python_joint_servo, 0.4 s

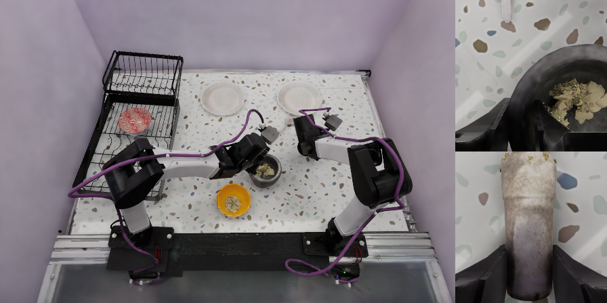R joints 18 96 44 -7 39 47, 348 -279 21, 57 -47 -67, -64 -77 0, 35. L joints -60 99 58 -1 -16 -13, 257 -56 82, 59 -48 -65, -63 -77 -1, 19. Camera -195 32 942, 49 1 -87, 4 -100 1
right.servo_j([0.317, 1.679, 0.764, -0.123, 0.680, 0.818])
right.gripper.move(0.035)
left.servo_j([-1.040, 1.722, 1.013, -0.022, -0.273, -0.224])
left.gripper.move(0.019)

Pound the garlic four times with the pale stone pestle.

right.servo_j([0.317, 1.680, 0.771, -0.140, 0.678, 0.820])
right.gripper.move(0.052)
left.servo_j([-1.044, 1.729, 1.023, -0.027, -0.272, -0.227])
left.gripper.move(0.000)
